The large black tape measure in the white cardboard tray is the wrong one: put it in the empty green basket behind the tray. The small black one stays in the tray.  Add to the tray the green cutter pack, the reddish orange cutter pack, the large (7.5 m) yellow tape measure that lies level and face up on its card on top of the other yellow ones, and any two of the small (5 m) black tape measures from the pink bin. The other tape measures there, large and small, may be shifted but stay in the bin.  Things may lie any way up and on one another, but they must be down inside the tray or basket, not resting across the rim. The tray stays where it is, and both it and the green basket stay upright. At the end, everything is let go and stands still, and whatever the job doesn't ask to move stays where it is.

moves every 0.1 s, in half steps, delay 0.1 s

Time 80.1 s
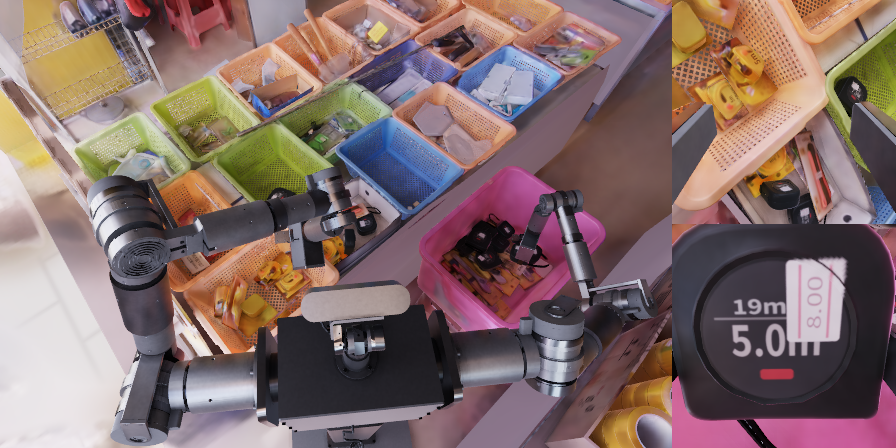C559 R659822405514599495552497586070e669759333 L465715362457583534488457590057e430620308

R498488501e497500503
hold
hold
hold
hold
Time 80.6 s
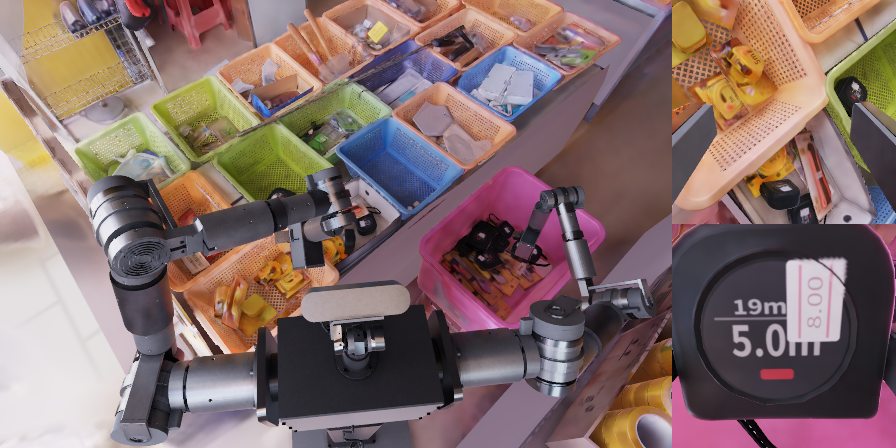C559 R659819405515599495556496583070e667759335 L465715362457583534488457590057e430620308

R478488511501502504490e492502512
R426452541509506507490e469504541
R362402570520510511490e441504573
R316356583526512517490e415498599
R298320577532514520490e395484613
R300302555534516521490e383470616
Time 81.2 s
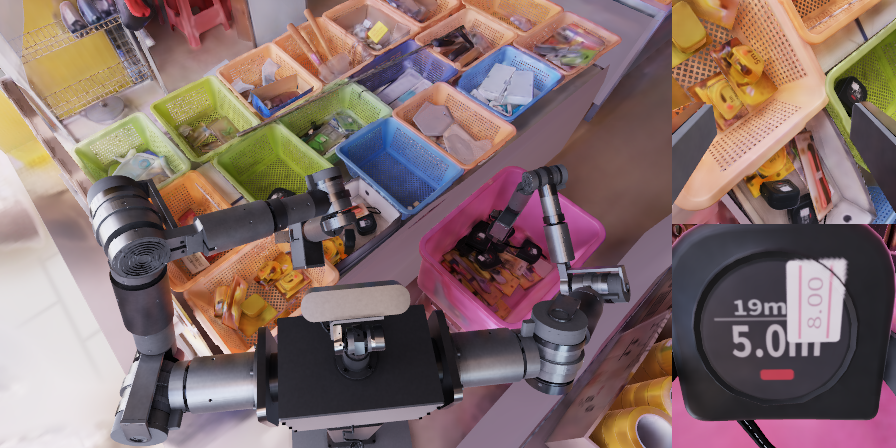C559 R629797417506600507565491575070e655759350 L465715362457583534488457590057e430620308

R317304528532516521490e381456606
R350324507528512521490e391450589
R387358494522510517490e410452566
R434416492513506512490e444470538
R471464497507500506490e477488513
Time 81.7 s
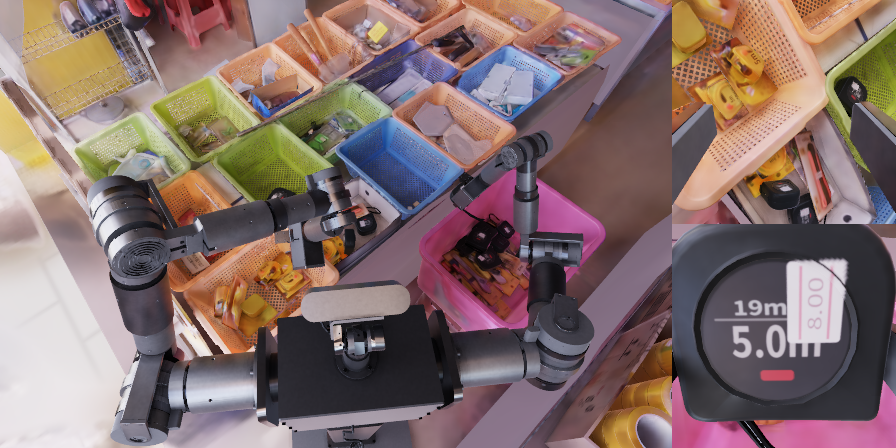C559 R592754421493595530577487562070e630749372 L465715362457583534488457590057e430620308

R493492499
hold
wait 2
R490500502499504503490e490502502
R462498507497510510490e466502507
R424498509496518517490e434504514
